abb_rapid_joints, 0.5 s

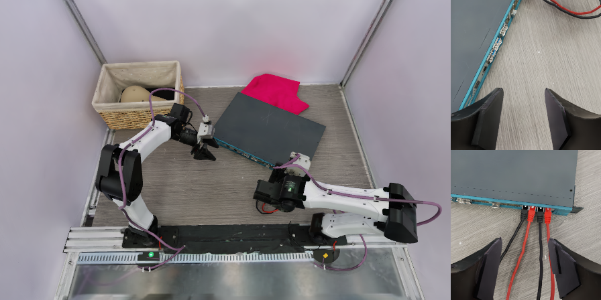R joints 69 65 44 -65 58 92, 178 -188 128, 80 -27 -53, -36 -93 -9, 55. L joints -19 100 71 -43 64 69, 289 62 136, -16 -90 -41, -99 16 2, 49. Camera -174 6 951, 50 2 -87, -1 -100 -3
T_ROB_R: MoveAbsJ [68.9,64.9,43.6,-65.4,58.2,92.3], vmax, fine, tool0;
T_ROB_R: g_MoveTo 55.1;
T_ROB_L: MoveAbsJ [-18.8,99.6,70.6,-42.9,63.8,68.9], vmax, fine, tool0;
T_ROB_L: g_MoveTo 49.2;

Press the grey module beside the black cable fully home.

T_ROB_R: MoveAbsJ [66.1,85.5,51.7,-58.0,60.8,95.2], vmax, fine, tool0;
T_ROB_R: g_MoveTo 28.1;
T_ROB_L: MoveAbsJ [-17.5,109.6,79.6,-35.0,58.1,71.2], vmax, fine, tool0;
T_ROB_L: g_MoveTo 21.6;
